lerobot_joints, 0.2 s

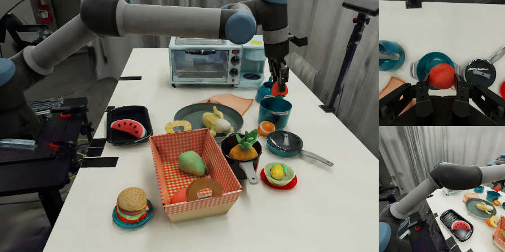R joints -198 -31 32 -105 -88 -11, 912 -149 168, 23 -3 -97, -12 -99 0, 43. Camera 450 -928 542, 16 83 -54, 98 -19 0
{"j1.pos": -198.3, "j2.pos": -30.6, "j3.pos": 32.5, "j4.pos": -105.2, "j5.pos": -87.5, "j6.pos": -11.0, "grip.pos": 51}

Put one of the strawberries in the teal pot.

{"j1.pos": -197.3, "j2.pos": -28.3, "j3.pos": 30.9, "j4.pos": -106.7, "j5.pos": -88.2, "j6.pos": -7.8, "grip.pos": 4}
